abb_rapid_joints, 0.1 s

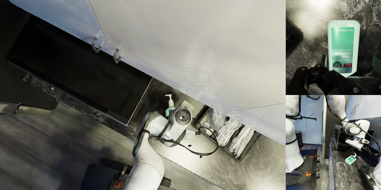R joints 20 21 -29 -122 15 139 -41, 563 -85 76, -2 0 -100, -36 93 1, 87. Camera 490 60 1551, 10 3 -99, 29 -96 0
MoveAbsJ [20.4,21.3,-29.4,-122.0,15.1,138.6,-41.1], vmax, fine, tool0;
g_MoveTo 87.2;

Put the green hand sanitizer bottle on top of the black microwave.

MoveAbsJ [17.8,27.0,-26.3,-120.9,19.0,144.2,-44.6], vmax, fine, tool0;
g_MoveTo 87.6;
